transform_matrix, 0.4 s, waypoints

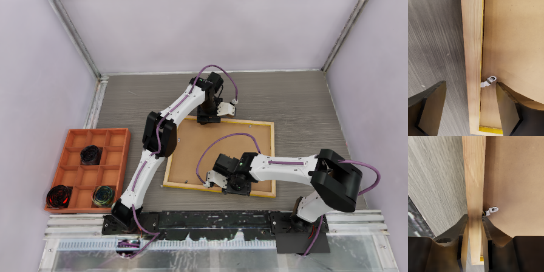R 115 -110 24, 4 9 -100, 99 -12 2, 15. L 455 30 30, 12 -18 -98, -98 12 -14, 60. Camera -172 15 954, 50 2 -87, -1 -100 -2
right matrix: 0.114 0.993 0.035 0.115 0.989 -0.117 0.088 -0.110 0.091 0.025 -0.996 0.024; gripper: 0.015
left matrix: -0.146 -0.982 0.121 0.455 -0.976 0.124 -0.177 0.030 0.159 -0.144 -0.977 0.030; gripper: 0.060

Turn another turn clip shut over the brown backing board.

right matrix: 0.081 0.997 0.009 0.110 0.989 -0.081 0.126 -0.097 0.127 -0.002 -0.992 0.026; gripper: 0.000
left matrix: -0.136 -0.984 0.116 0.455 -0.978 0.115 -0.175 0.034 0.158 -0.138 -0.978 0.026; gripper: 0.042
